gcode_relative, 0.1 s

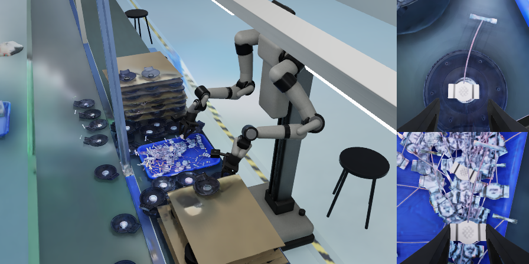R 496 -78 79, 44 12 -89, 27 -96 0, 38. L 403 255 53, 38 -19 -91, -44 -90 0, 50. Base. Camera 969 1531 1245, -27 -78 -56, -94 33 0

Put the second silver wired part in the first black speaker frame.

T1 G91 G1 X-7.7 Y-9.9 Z4.5 A-0.1 B-0.6 C2.2 S0.0
T2 G91 G1 X-2.9 Y1.2 Z-0.9 A0.2 B0.3 C-0.2 S56.7
